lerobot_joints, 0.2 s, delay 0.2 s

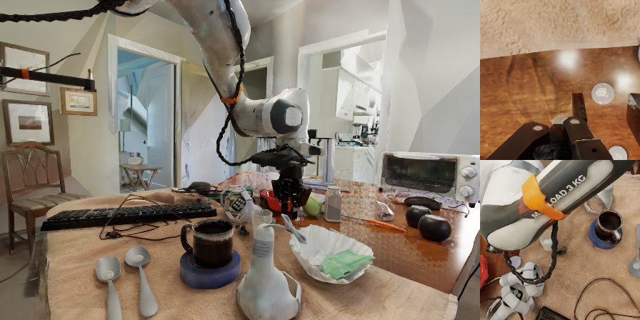R joints -5 46 4 -87 -5 134 10, 711 -15 32, 0 0 -100, 15 99 0, 31. Camera 159 -415 242, 66 74 -9, 75 -66 2
{"j1.pos": -4.7, "j2.pos": 46.1, "j3.pos": 3.9, "j4.pos": -86.9, "j5.pos": -4.6, "j6.pos": 133.6, "j7.pos": 9.6, "grip.pos": 36}

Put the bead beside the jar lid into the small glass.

{"j1.pos": -4.3, "j2.pos": 48.9, "j3.pos": 3.7, "j4.pos": -84.6, "j5.pos": -4.8, "j6.pos": 134.4, "j7.pos": 9.9, "grip.pos": 35}
